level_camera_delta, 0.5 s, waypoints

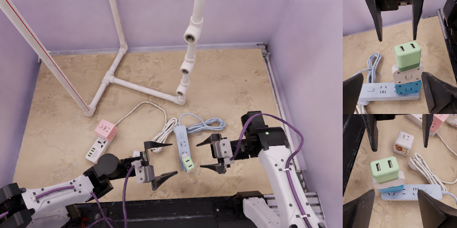R 96 714 176, -93 36 -7, -16 -24 96, 62. L 1 722 166, 99 -3 16, 16 31 -94, 87. Camera 909, 0 91 41, 100 0 0

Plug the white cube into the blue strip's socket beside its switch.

R496492484499496506500 L421554515485508554495
